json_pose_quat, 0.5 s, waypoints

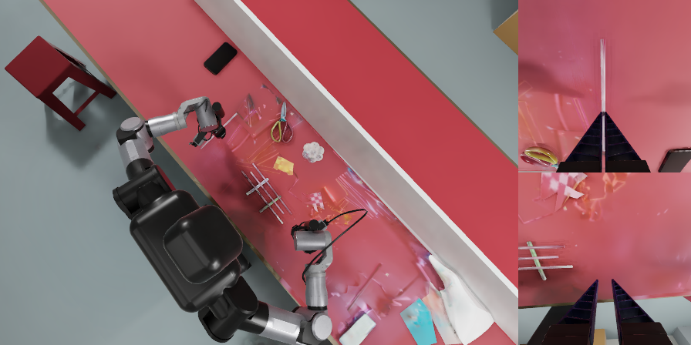R 296 -231 102, 0 0 -100, 0 -100 0, 26. L 301 383 51, 1 0 -100, -16 99 0, 6. Camera 211 -63 1498, 9 12 -99, 80 -60 0
{"right": {"position": [0.296, -0.231, 0.102], "rotation": [0.001, 1.000, -0.002, 0.001], "gripper": 0.026}, "left": {"position": [0.301, 0.383, 0.051], "rotation": [0.003, -0.079, 0.997, -0.001], "gripper": 0.006}}

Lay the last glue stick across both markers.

{"right": {"rotation": [0.002, 1.000, -0.002, 0.001]}, "left": {"position": [0.290, 0.306, 0.070], "rotation": [0.001, 0.174, 0.985, 0.002], "gripper": 0.000}}
